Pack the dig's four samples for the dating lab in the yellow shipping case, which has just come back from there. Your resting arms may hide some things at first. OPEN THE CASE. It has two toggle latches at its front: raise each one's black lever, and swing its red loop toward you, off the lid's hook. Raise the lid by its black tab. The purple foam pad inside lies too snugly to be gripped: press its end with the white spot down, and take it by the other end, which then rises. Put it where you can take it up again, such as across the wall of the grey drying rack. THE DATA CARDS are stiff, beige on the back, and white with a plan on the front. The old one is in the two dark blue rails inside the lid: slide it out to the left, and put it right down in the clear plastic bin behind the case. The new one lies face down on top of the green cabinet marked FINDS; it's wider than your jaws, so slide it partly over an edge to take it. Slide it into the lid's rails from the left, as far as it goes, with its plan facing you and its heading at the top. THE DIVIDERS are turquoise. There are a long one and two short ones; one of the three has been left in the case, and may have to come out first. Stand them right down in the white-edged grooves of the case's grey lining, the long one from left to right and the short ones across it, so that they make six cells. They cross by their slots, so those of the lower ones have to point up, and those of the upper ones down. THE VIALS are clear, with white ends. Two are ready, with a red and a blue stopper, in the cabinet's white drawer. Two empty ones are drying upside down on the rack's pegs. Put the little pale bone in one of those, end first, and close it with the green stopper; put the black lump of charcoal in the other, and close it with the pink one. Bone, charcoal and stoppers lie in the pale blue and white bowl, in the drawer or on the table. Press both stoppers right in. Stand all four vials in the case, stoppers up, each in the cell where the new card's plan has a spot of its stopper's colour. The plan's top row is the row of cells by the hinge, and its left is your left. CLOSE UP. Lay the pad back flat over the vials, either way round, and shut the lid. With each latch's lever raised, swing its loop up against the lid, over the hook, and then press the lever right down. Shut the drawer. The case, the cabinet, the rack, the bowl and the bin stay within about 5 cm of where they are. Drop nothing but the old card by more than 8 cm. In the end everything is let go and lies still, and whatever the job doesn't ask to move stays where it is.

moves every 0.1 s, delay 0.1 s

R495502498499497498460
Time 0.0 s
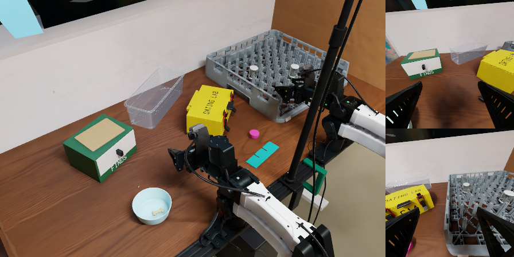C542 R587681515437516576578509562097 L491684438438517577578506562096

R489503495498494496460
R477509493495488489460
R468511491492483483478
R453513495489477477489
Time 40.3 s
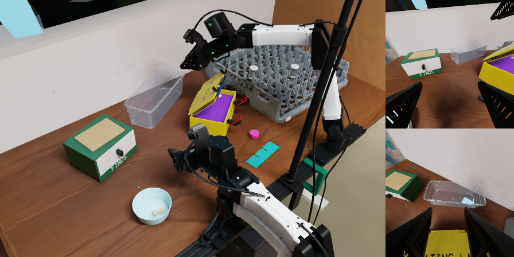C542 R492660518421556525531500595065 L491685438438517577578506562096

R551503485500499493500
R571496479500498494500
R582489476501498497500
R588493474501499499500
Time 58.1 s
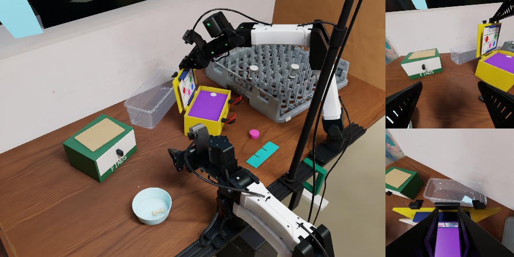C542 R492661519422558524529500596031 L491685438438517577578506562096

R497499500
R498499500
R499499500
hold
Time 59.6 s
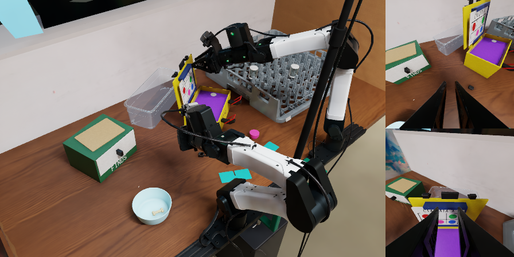C542 R505661512409528529529496595031 L492678453472555579595503532014

R546560456498480508500 L492465579503546486500
R541539452497478505500 L488470578509546488500
R531515460498481504500 L494480569514539491500
R524503468498484504500 L500490561515532493500
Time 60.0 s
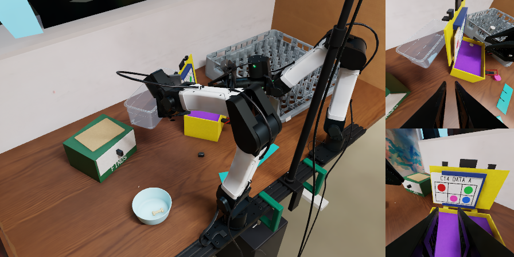C542 R516676499402518513513498599031 L485674479516559579599485491014

R517502479498489501500 L509495542512521495500
R514505486498493499500 L513496531509513498500
R512505491499496499500 L514493518507508499500
R512505493499497499500 L509492510505505499500
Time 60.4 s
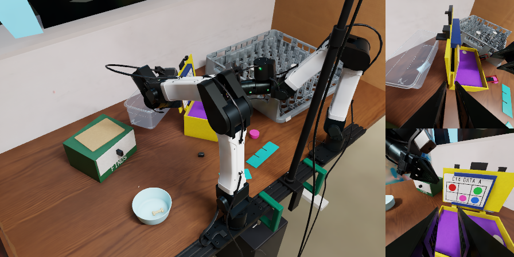C542 R517675496401516506506499600031 L487675489529552580596485475014

R511505494499497498500 L504494505503503498500
R511505494499497498500 L504496504502503498500
R508503496 L504496504502503498500
R506504498 L503496504502503498500
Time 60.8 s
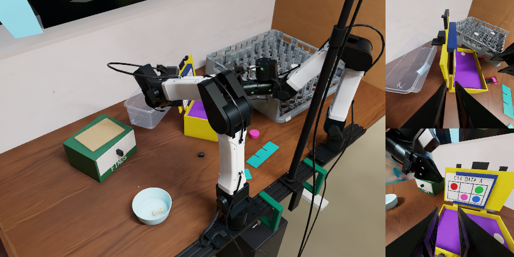C542 R519675494401516504504499600031 L487675489530551580595484474014

R503504499 L503496504502502498500
R502502500 L502496503
L502498502
L501498501
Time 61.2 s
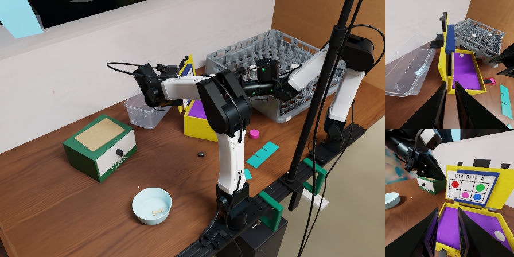C542 R520676494401517503503500600031 L488674490532550581595483472014

L500500501
hold
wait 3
L502502505
L506505510
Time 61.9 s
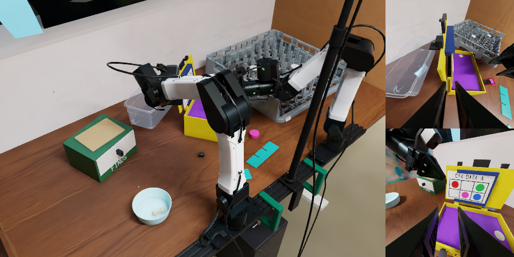C542 R520676494401517503503500600031 L488674491533549581594483472014

L508508513
L508512513497499499500
L503512507496498499500
L499510502496497500500
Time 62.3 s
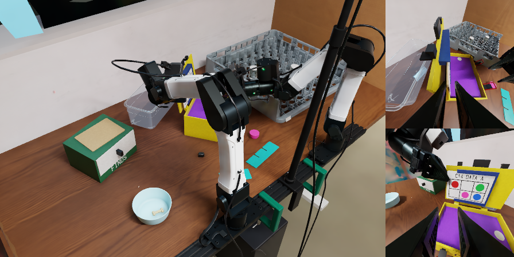C542 R520676494401517503503500600031 L492675496535548580593483469014

L496505500497497501500
L496505500498497501500
L496505500498497501486
L496505500498497501486
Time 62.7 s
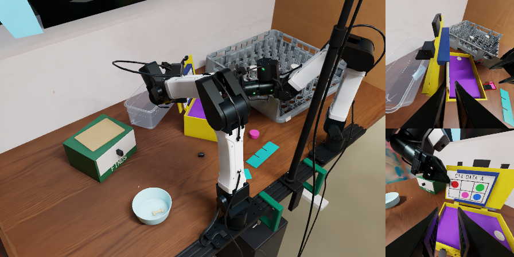C542 R520676494401517503503500600031 L491675496534548581594483471003

L499504499
L499504498
L499504498
L500504499
L500504499
L500503498
L500503498
L500503499
L500503499
L500503498
L500503499
L500503499
L500503499
L500503499
L500503499
L498502492
L495500486
L493501476
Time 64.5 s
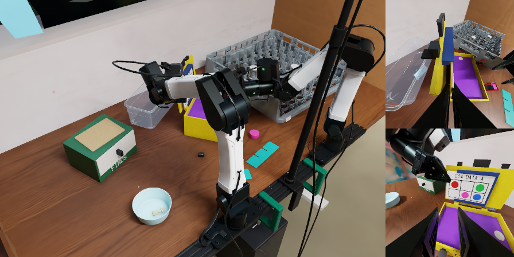C542 R520676494401517503503500600031 L491675496533548581594484471003

L491500468
L489500463
L488500462
L487499461
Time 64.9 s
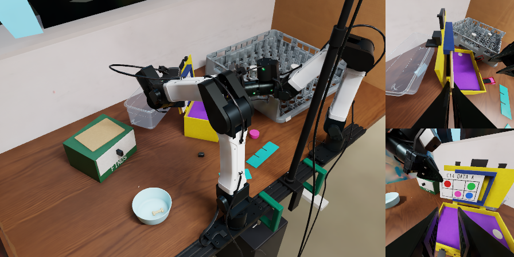C542 R520676494401517503503500600031 L488676487532550580595483473003

L487499460502502501498
L488499461502503501498
L488499461503503502498
L486499458504502502498
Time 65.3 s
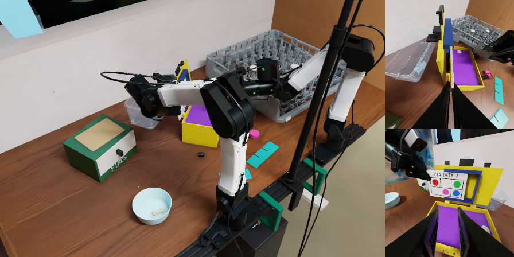C542 R520676494401517503503500600031 L486676475533551579594481472003

L484499455504502502498
L484499461504501503498
L486498469504501504498
L488499482503500504498
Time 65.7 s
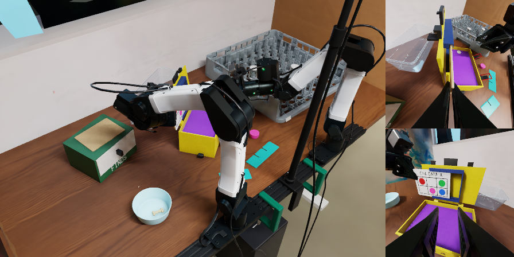C542 R520676494401517503503500600031 L483676463535550579594480471003

L489499490503500504498
L490499494502500503498
L490499495502500503498
L490499495502500503498
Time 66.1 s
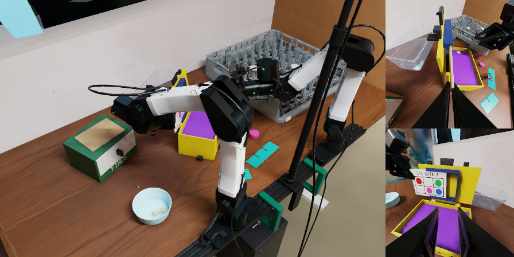C542 R520676494401517503503500600031 L483676462535550579594481470003

L490499496502499503498
L490499496502499503498
L490499496502499503498
R492501503500503497494 L493499497502499503498
R484502507499506495494 L495498498502498503498
R460499513499515489500 L497498499502497504498
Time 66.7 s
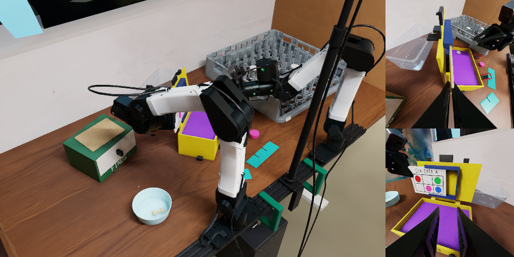C542 R520679495403523505506501600026 L483676462535550580594481471003

R438496517498523485500 L499498500502496504498
R443497517499521489500 L499498500501497503498
R458497520501518496500 L498498499500498503498
R477499517500512500500 L496498499
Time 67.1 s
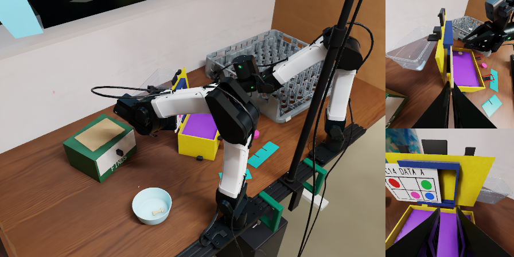C542 R504679497409537519520500598026 L483676462531549581595483474003

R487501511500508500500 L496499499
R491499505499504501500 L496499499
R491497502499502501500 L496499499
R491497501 L496499499
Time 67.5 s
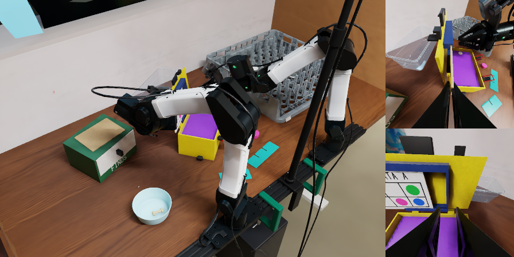C542 R503680500411538524526499597026 L483676462531549581595483474003

R490497500 L496499499
R493498500 L497499499
R496500499 L498499500
R498500498 L498499500
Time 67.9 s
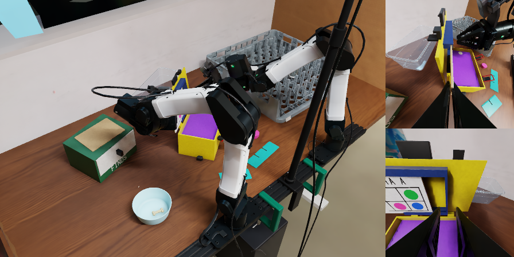C542 R501679501411537525527500596026 L483676462531549581595483474003

R498500498 L498499500
L498499500
hold
hold
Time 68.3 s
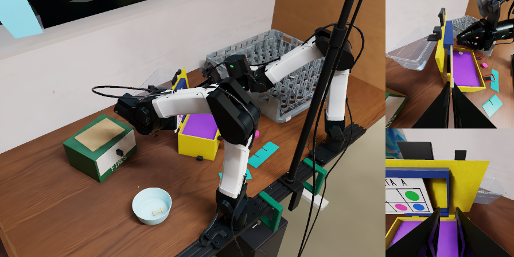C542 R501679500411537525527500596026 L483676462531550581595484474003

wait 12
R493503502
R487506504
R482508505
R481508505
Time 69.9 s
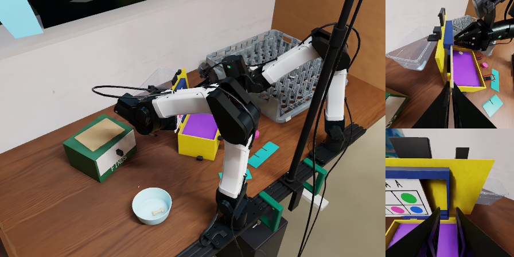C542 R497682501411538525527500596026 L483676462531550581595484474003

R487503503
R494499502
R498496501
R498495501
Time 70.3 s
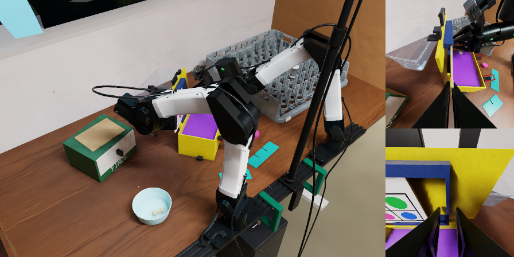C542 R494684502411539525527500596026 L483676462531550581595484474003

R498496501501500503475
R498496501501500502475
R500499500501500501493
hold
